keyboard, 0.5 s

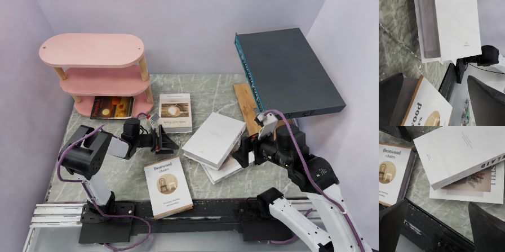R 196 693 333, -52 56 64, 84 22 50, 80. L -56 882 426, 94 28 18, 31 -93 -20, 88. Camera 966, 1 85 52, 100 -2 0

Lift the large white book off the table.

R> x1 L> d1
